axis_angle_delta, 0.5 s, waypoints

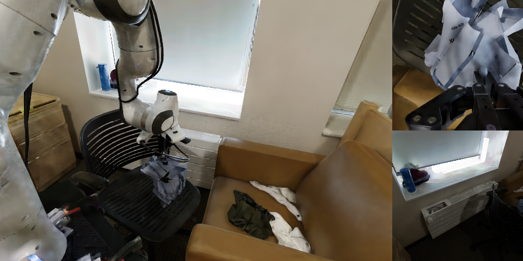R 512 97 -35, 4 10 -99, 82 57 9, 9. Camera 22 -429 526, 70 52 -48, 62 -78 7

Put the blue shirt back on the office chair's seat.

position: 0.0 11.8 -13.9; rotation: -0.73 -0.50 -0.47 1.1; gripper: 0.0
